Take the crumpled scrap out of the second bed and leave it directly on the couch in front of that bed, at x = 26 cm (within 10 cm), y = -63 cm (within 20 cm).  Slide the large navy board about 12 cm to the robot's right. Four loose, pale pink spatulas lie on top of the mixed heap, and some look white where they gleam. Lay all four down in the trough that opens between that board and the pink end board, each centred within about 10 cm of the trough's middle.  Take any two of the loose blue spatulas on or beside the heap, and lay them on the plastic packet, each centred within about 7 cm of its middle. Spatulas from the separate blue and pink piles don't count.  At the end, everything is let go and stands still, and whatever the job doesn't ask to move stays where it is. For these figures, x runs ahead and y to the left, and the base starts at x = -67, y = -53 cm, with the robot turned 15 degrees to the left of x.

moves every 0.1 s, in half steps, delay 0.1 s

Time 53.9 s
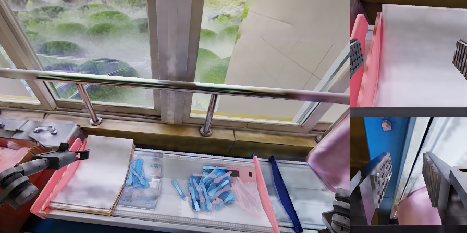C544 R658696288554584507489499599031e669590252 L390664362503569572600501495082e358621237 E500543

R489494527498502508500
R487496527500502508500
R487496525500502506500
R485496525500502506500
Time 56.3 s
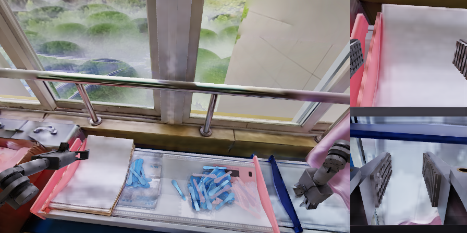C544 R638692318521598501502499600031e671578275 L390664362503569572600501495082e358621237 E500543

R485498525500502506500
R485498525500502508500
R485498523500502508500
R487498523500504508500
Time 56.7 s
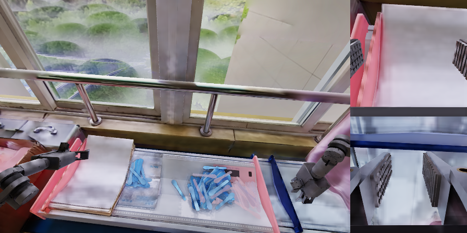C544 R636691323516599500504499600031e670578277 L390664362503569572600501495082e358621237 E500543

R485498523498504508500
R487496525500502508500
R485496525500502508500
R487504523498502508500
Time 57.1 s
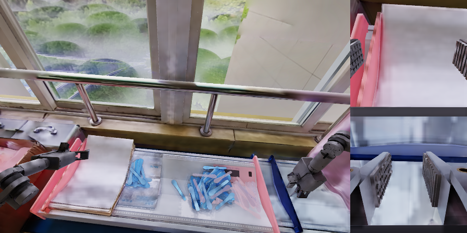C544 R633690328510600500506500600031e669578279 L390664362503569572600501495082e358621237 E500543

R487510525500504508500
R487512521500504508500
R485512521500502510500
R487510521500504510500
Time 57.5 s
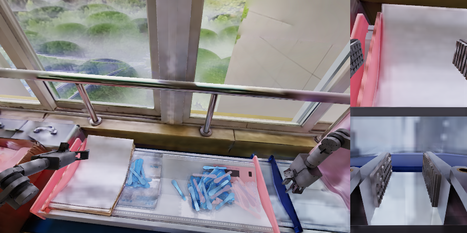C544 R630692332503600499508500600031e668580280 L390664362503569572600501495082e358621237 E500543

R495516512
R498524506
R496524504
R496520504
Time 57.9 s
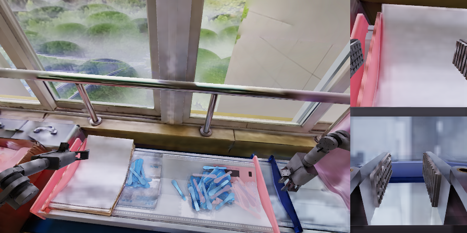C544 R628696335499600500510500599031e666583280 L390664362503569572600501495082e358621237 E500543

R498518504
R498518504
R498514504
R498512502
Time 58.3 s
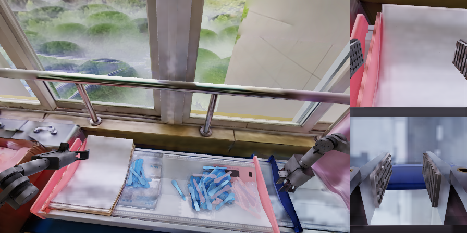C544 R628699336499600500510500599031e664586281 L390664362503569572600501495082e358621237 E500543

R500512500
R500512498
R500512500
R502510500
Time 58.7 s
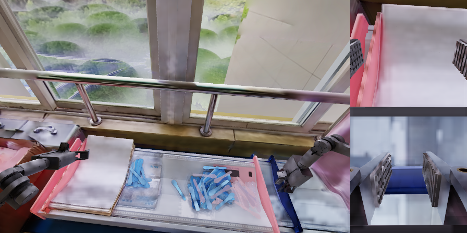C544 R628702337499600500510500599031e663587281 L390664362503569572600501495082e358621237 E500543

R500510500
R500510500
R500510500
R500510500
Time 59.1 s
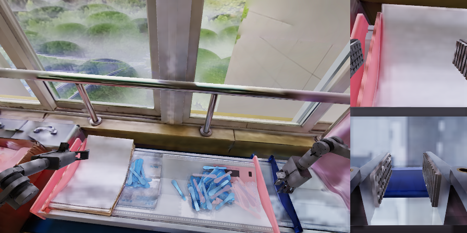C544 R628704337499600500510500599031e662589280 L390664362503569572600501495082e358621237 E500543

R500508498
R500508498
R502510500
R500510500
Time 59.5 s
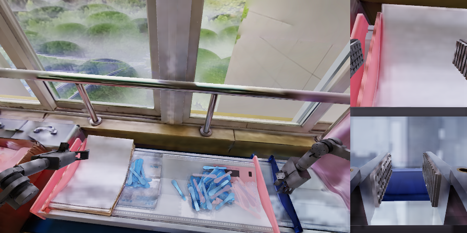C544 R628705337499600500510500599031e662590280 L390664362503569572600501495082e358621237 E500543

R500510500
R500506500
hold
hold
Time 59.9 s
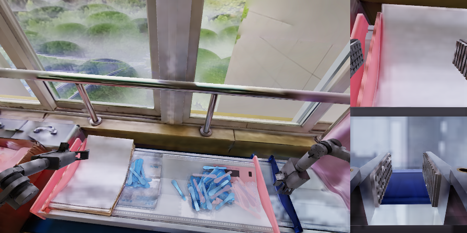C544 R628707337499600500510500599031e661590280 L390664362503569572600501495082e358621237 E500543

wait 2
R508502500
R518502497
R522500497
R522500497
R524500499
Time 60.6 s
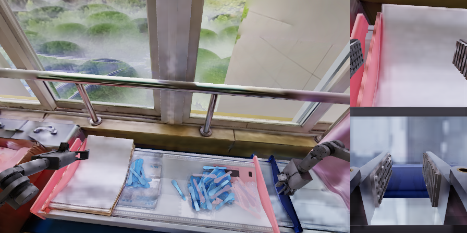C544 R631707336499600500509500600031e662590279 L390664362503569572600501495082e358621237 E500543

R526500499
R526502497
R526502497
R528500497
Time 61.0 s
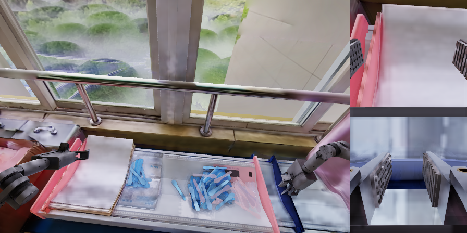C544 R636707336498600500509500600031e664588278 L390664362503569572600501495082e358621237 E500543

R530500497
R530502497
R522502497
R520500497
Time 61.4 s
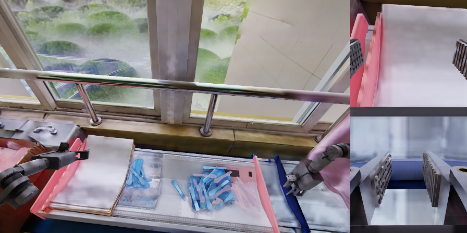C544 R641707335498600500509500600031e665587277 L390664362503569572600501495082e358621237 E500543

R526500497
R530500497
R530502497
R526502497
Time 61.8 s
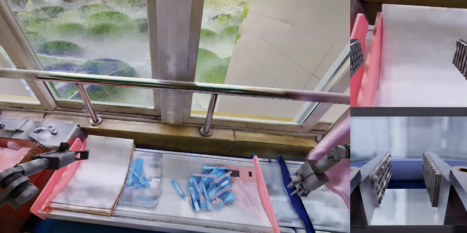C544 R647707335498600500510500600031e667586276 L390664362503569572600501495082e358621237 E500543

R524500497
R522500497
R520502499
R518500499
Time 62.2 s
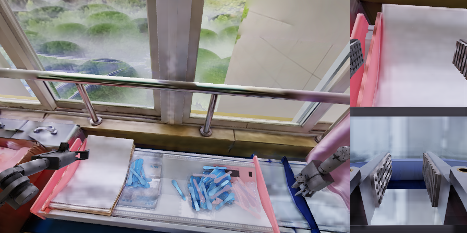C544 R651707334498600500510500600031e668585275 L390664362503569572600501495082e358621237 E500543

R516500497
R516502497
R514500499
R512500499
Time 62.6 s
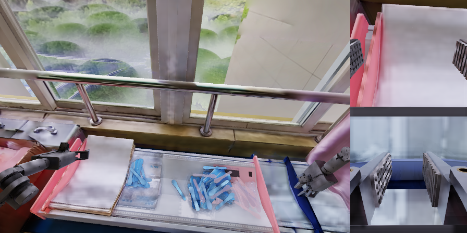C544 R655707334498600500510500600031e668584274 L390664362503569572600501495082e358621237 E500543

R510500500
R510502498
R510502498
R510500500
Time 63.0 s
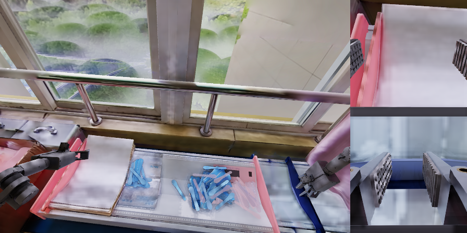C544 R657707334498600500510500600031e668584274 L390664362503569572600501495082e358621237 E500543

R510500500
R510502498
R510502498
R510500500
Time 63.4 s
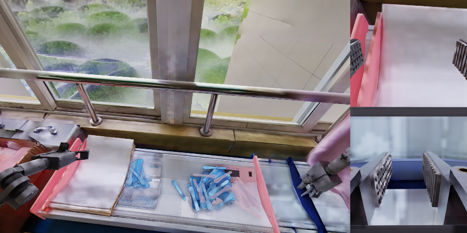C544 R659707334498600500510500600031e669584274 L390664362503569572600501495082e358621237 E500543

R510500500
R510500500
R508500500
R506502498
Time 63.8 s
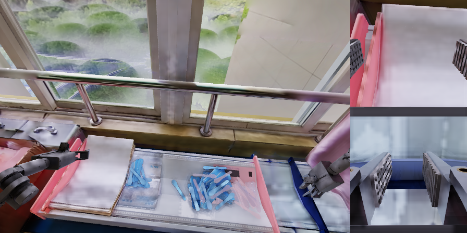C544 R660707333498600500510500600031e669584273 L390664362503569572600501495082e358621237 E500543

hold
hold
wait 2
R504500500
R508500500
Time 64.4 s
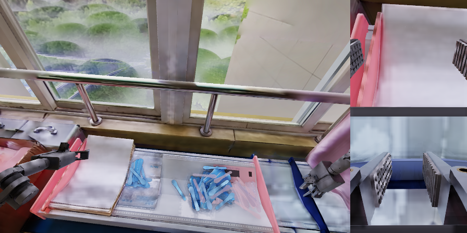C544 R661707333499600500510500600031e669584273 L390664362503569572600501495082e358621237 E500543

R510500500
R510500500
R508502500
hold
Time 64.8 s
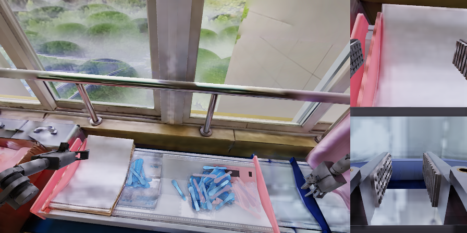C544 R663707333499600500510500600031e669583273 L390664362503569572600501495082e358621237 E500543

hold
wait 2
R484486501
R470470501
R448446506
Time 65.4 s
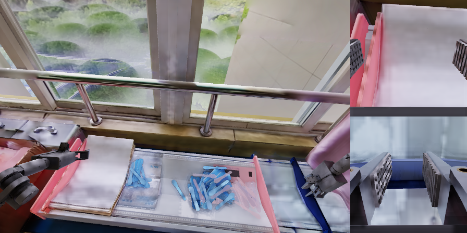C544 R662705333499600500510500599031e670582273 L390664362503569572600501495082e358621237 E500543

R428428507
R428432509
R434440511
R452462508500496500500
